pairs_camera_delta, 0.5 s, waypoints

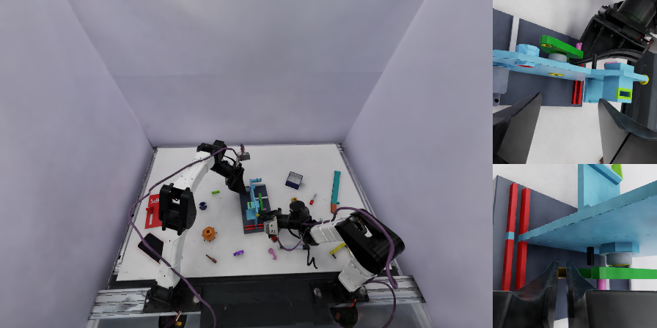R 71 236 863, -91 5 42, -9 -99 -7, 10. L -10 107 832, 85 48 24, 14 22 -96, 59. Camera 878, 0 -62 -79

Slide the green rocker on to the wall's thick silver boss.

R: position x=-6 y=+3 z=-3 rotation rx=+0.0 ry=-0.3 rz=-0.4 grip=-10 | L: position x=+0 y=+0 z=+0 rotation rx=+0.0 ry=-0.1 rz=+0.1 grip=+1
